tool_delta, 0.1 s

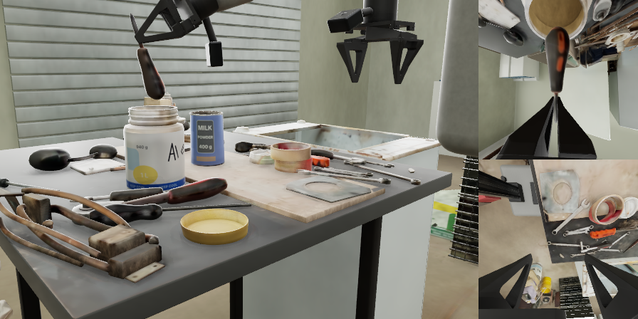R 244 18 758, 0 100 -1, -57 1 82, 89. L -162 -48 725, -83 51 -22, 25 -1 -97, 6. Camera 221, 0 22 98, 100 0 0

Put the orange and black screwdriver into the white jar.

R501498501500500500499 L507499503500500500494
